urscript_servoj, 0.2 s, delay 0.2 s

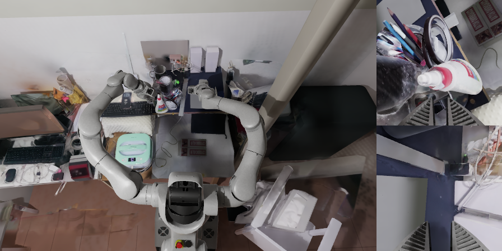R joints 64 -22 -124 -88 46 -46 9, 793 -73 459, 77 5 -64, 63 8 77, 28. L joints -76 49 134 -79 -32 -11 -56, 662 225 471, 33 -31 -89, -82 37 -43, 17. Camera -183 -16 1597, 49 1 -87, 3 -100 0
servoj([1.1149, -0.3765, -2.1573, -1.5372, 0.8031, -0.8010, 0.1643]) # right
rq_move(195) # right
servoj([-1.3255, 0.8628, 2.3460, -1.3709, -0.5502, -0.1880, -0.9706]) # left
rq_move(219) # left

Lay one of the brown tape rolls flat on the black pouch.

rq_move(191) # right
servoj([-1.3794, 0.8940, 2.3449, -1.3900, -0.5561, -0.1858, -1.0212]) # left
rq_move(212) # left
